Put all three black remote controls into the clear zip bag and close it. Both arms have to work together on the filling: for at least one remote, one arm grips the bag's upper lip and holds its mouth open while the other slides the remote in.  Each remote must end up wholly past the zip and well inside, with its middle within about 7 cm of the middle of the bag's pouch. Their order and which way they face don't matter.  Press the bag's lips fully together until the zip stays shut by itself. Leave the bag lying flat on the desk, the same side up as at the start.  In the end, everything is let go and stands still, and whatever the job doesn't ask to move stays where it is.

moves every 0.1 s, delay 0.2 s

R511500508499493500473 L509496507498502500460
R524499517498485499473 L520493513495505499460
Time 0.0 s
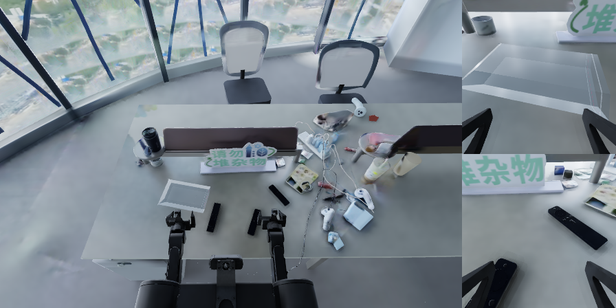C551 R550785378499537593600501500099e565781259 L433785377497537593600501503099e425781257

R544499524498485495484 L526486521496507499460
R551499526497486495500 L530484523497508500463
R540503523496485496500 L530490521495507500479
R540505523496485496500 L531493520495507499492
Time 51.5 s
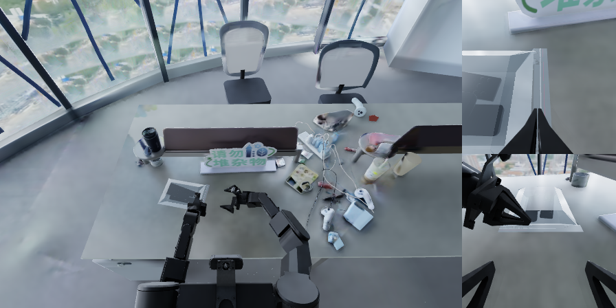C551 R485785396406528519520500598099e574745332 L456792397516555582598500480001e424779284

L503499494
L502497496500500500514
L502496498501501500510
L502498498500501500507
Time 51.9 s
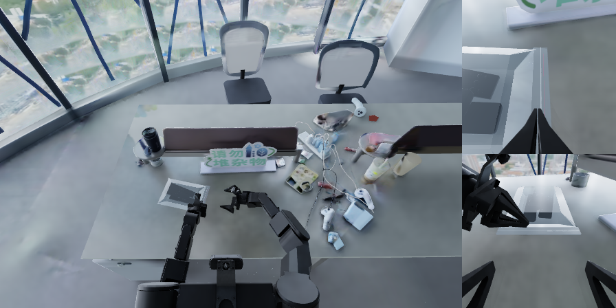C551 R485785396406528519520500598099e574745332 L456793395516557581598500480003e424779283

L501494501
L501492503
L501492503
L501485502
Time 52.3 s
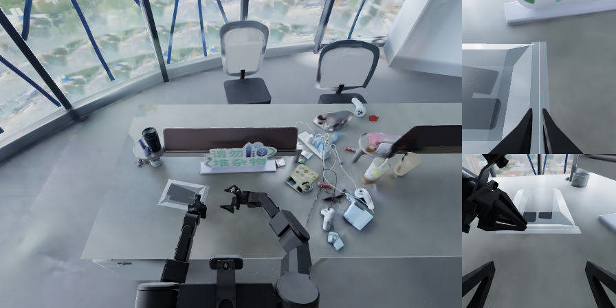C551 R485785396406528519520500598099e574745332 L456794394516558580598500480011e424779283

L500476501
L500466497503500499540
L499460493504500499540
L497457482504500499536
L495459472504499499516
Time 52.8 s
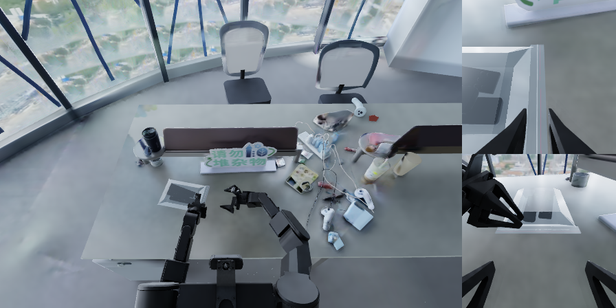C551 R485785396406528519520500598099e574745332 L457787392517559579598501479043e424779281

L494474479503499499507
L496487492
L495493501
L494494502
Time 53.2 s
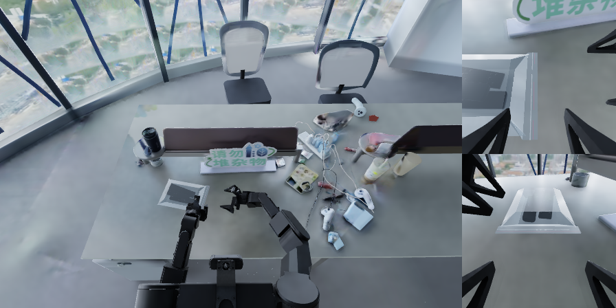C551 R485785396406528519520500598099e574745332 L458778384518558580598500478059e423780278

L494494502
L494494502
L495495502
L497497501
L499498501
L499498501
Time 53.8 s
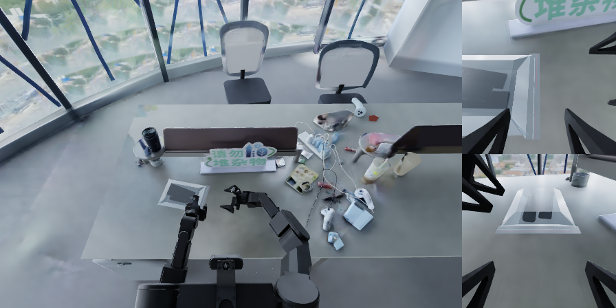C551 R485785396406528519520500598099e574745332 L457777384517557580598500479059e423780278

hold
hold
hold
hold
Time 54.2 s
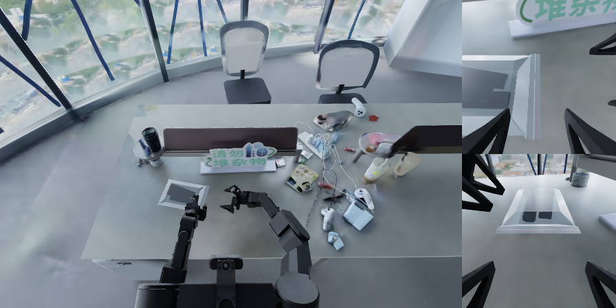C551 R485785396406528519520500598099e574745332 L456777384517557580598500479059e423780278

hold
hold
hold
hold
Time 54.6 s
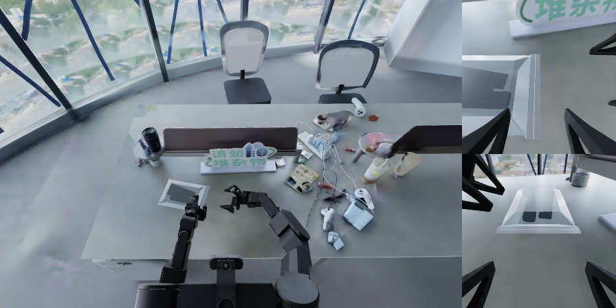C551 R485785396406528519520500598099e574745332 L456777384517557580598500479059e423780278

hold
hold
hold
hold
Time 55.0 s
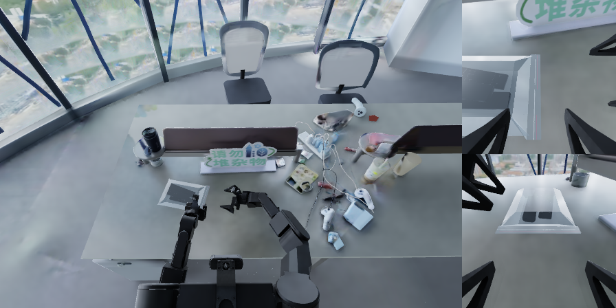C551 R485785396406528519520500598099e574745332 L456777385517557580598500479059e423780278

done
